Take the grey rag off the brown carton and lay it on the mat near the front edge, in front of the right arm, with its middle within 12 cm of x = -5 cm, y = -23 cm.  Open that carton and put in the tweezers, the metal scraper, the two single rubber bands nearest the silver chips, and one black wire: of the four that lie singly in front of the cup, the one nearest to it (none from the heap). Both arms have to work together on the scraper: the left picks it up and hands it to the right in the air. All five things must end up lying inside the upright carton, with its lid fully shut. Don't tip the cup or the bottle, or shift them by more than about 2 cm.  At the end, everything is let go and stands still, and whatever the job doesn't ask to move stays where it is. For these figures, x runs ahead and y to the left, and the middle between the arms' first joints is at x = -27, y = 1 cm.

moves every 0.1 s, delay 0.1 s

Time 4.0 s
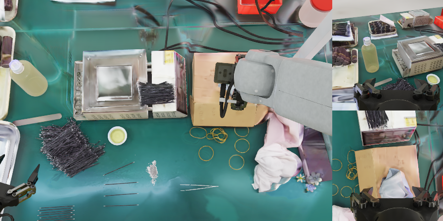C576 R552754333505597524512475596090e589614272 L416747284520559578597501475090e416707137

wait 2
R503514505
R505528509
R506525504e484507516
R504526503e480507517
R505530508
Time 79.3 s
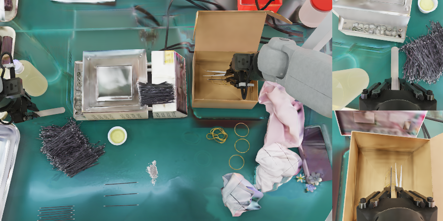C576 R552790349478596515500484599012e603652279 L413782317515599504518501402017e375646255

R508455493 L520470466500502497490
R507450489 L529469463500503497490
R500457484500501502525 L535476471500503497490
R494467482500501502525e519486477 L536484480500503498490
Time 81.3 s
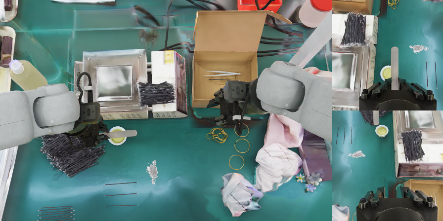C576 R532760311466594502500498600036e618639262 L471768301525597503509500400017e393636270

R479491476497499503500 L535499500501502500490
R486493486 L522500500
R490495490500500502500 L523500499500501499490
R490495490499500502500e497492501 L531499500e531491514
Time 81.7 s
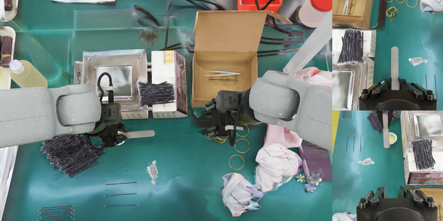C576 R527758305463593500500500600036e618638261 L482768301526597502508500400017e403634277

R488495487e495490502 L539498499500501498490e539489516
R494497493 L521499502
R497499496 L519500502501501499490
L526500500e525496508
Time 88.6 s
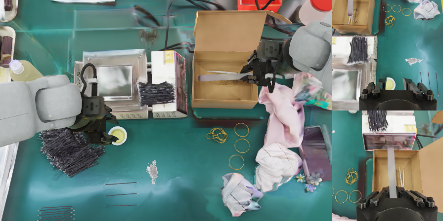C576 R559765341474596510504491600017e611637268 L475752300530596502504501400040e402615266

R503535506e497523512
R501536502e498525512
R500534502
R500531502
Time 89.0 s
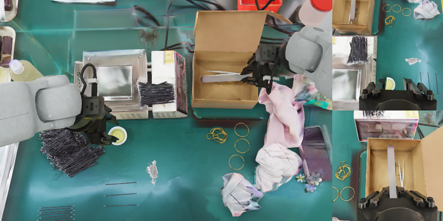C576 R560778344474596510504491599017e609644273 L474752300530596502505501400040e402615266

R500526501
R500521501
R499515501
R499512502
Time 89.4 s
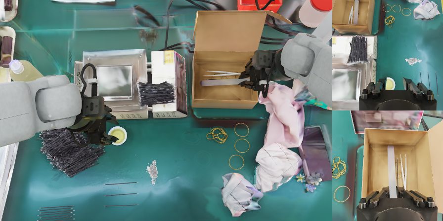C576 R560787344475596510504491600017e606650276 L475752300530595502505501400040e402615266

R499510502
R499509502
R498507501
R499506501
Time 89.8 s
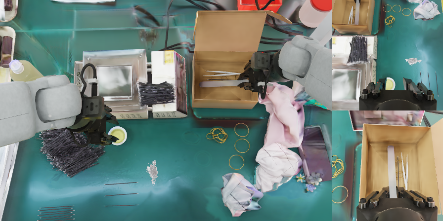C576 R560790344475596510504491600017e605652277 L475752300530595502505501400040e402615266

R499506501
R499506502
R499505502
R499504501
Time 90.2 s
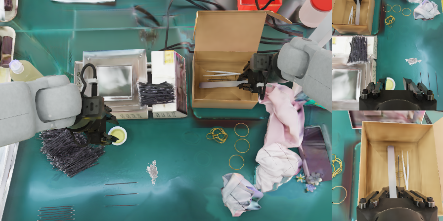C576 R560792344475596510504491600017e605653278 L475752300530595502505501400040e402615266

R499502501501500500515
R499501501501500500515
R499500500500500500512
hold
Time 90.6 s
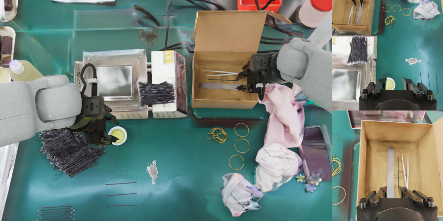C576 R560792345475596510504490599030e605653278 L475752300530595502505501400040e402615266

hold
hold
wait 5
R504485498
R509469496
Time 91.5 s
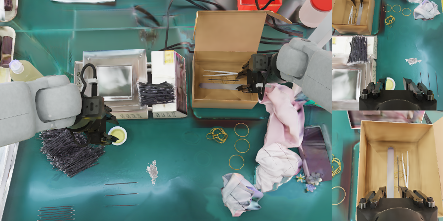C576 R560791344475596509503491600030e606651277 L475752300530595502505501400040e402615266

R511454499
R510447499
R505444500502501500540
R501444502504501499540e517477473
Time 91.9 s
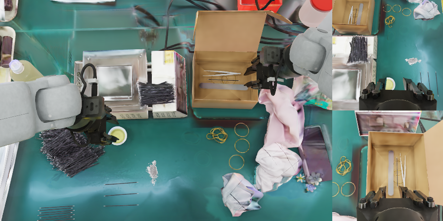C576 R563771343475596510504491599042e611642270 L475752300530595502505501400040e402615266

R494444502505501497531e513479475
R487444504505501497512
R481444506506500497500
R479446507506500497500
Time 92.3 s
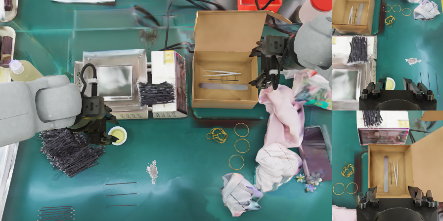C576 R561750343481597516506484599072e615632262 L475752300530595502505501400040e402615266

R477446507506499497500
R478446507506499496500
R478450516506500495500
R478454524507500495500
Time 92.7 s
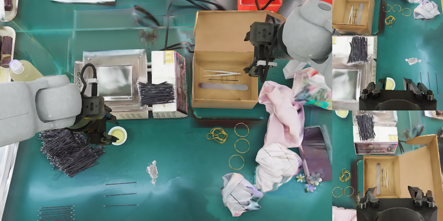C576 R551728348488596525505475597072e610623260 L475752300530595502505501400040e402615266

R485472530506500495500
R492488529505500496500
R496498524503500497500e477488514
R496499519502500498500e478487511
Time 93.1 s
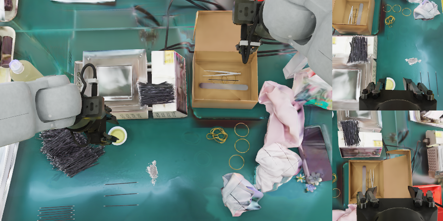C576 R547722357491595530504470595072e604618263 L475752300530595502505501400040e402615266

R500498514502501497500
R500500511
R501503510501500499500
R500503509e487493505
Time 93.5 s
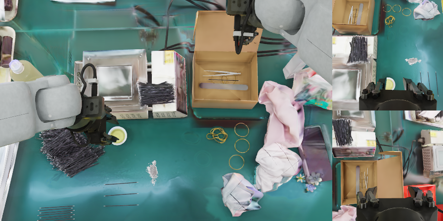C576 R547722362493594533504468595072e598615267 L475752300530595502505501400040e402615266

R500502507e486491504
R503501506501500498500
R502500506
R501501505
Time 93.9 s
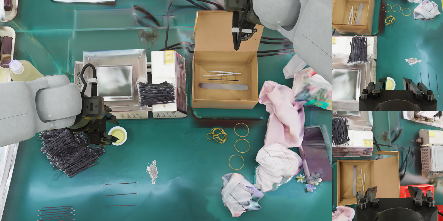C576 R547722365494594533504467594072e594614268 L475752300530595502505501400040e402615266

R501502505
R500503504500500499500e489494503
R500502502e490493502
R501499502
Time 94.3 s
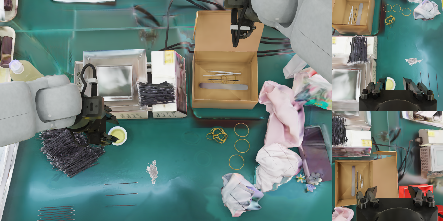C576 R547724366495594533504467594072e592613269 L475752300530595502505501400040e402615266

R501498502
hold
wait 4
R499514504
R498527508
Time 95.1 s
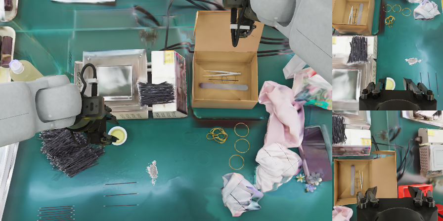C576 R547724368495594535504465594072e591614270 L475752300530595502505501400040e402615266

R497531499500500500500
R497526491
R496513479501500501500
R498504472502500501500
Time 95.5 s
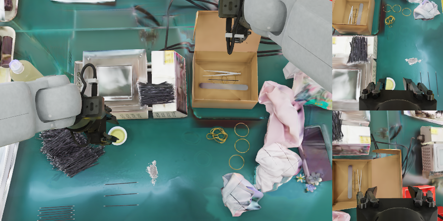C576 R546734364495593537504463593072e594616270 L475752300530595502505501400040e402615266

R498501466506499501500e517488477
R498503463509499502500e520489474
R499505467505499501500
R499507469506499501500
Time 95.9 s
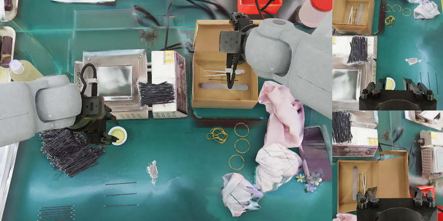C576 R546734353493589545504455589073e600614264 L475752300530595502505501400040e402615266

R499509468509499501500
R498515460508499502500e514501486
R498517463508499502500e509502492
R499520463508499501500
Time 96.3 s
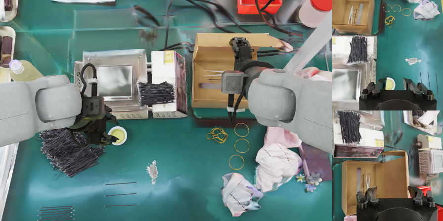C576 R546737342491581559504442581073e606616260 L475752300530595502505501400040e402615266

R498522464508499501500
R498528464507498502500e503518512
R498531466507498502500e496521521
R500532467506499500500
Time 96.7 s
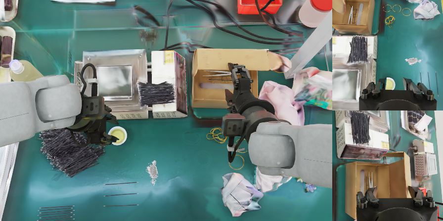C576 R546746329488569572504428570073e608627265 L475752300530595502505501400040e402615266

R497536471508499499500
R497540476512500499500e490562541
R496537477507500500500e484551536
R496540479504499499500
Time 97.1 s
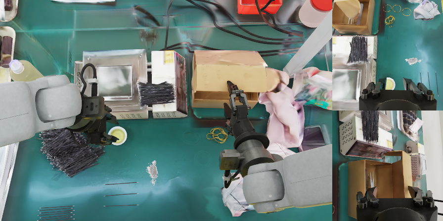C576 R545757322488556582504418557073e605645276 L475752300530595502505501400040e402615266

R498537488507499499500
R499537487504499500500
R498532490504499500500
R498528495506500500500
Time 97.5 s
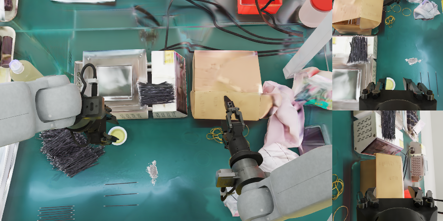C576 R545768320487549586503413549073e601662281 L475752300530595502505501400040e402615266

R498530495505500499500
R498529495505500499500
R498527498503500500500
R498528498e502529492
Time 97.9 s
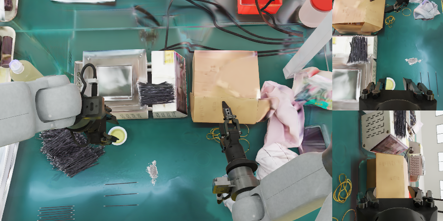C576 R546779319488542590503410543073e599676281 L475752300530595502505501400040e402615266

R499517491e510522487
R506510480
R506501475497500500500
R504494474494500500500
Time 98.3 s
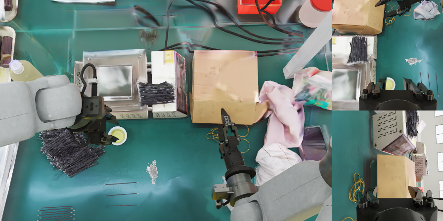C576 R546783313487543589503410544073e602680278 L475752300530595502505501400040e402615266

R504481475489500501500e527469485
R505472475484500501500e531447483
R507468482486502502500
R505471488489501501500
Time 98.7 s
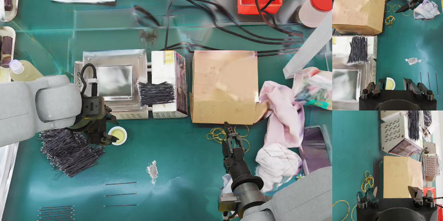C576 R548774302487562578503422563073e610667274 L475752300530595502505501400040e402615266

R503483495494501500500
R501491501e497487503
Re495496505
R498499499
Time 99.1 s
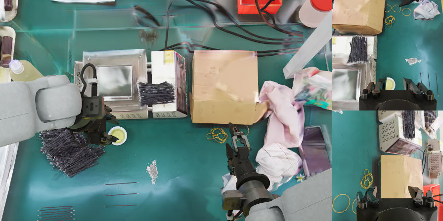C576 R548771302488564576503424565073e611658273 L475752300530595502505501400040e402615266

hold
hold
hold
hold
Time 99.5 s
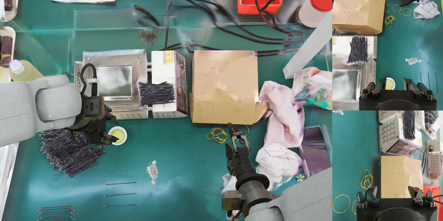C576 R548770302488564576503424565073e611658273 L475752300530595502505501400040e402615266

hold
hold
hold
hold
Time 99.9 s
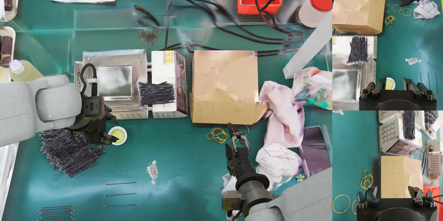C576 R548770302488564576503424565073e611658273 L475752300530595502505501400040e402615266

hold
hold
hold
hold
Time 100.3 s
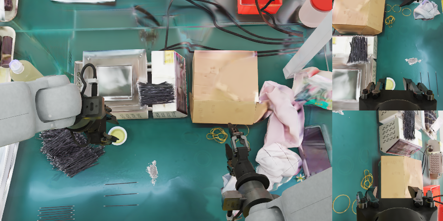C576 R548770302488564576503424565073e611658273 L475752300530595502505501400040e402615266

done
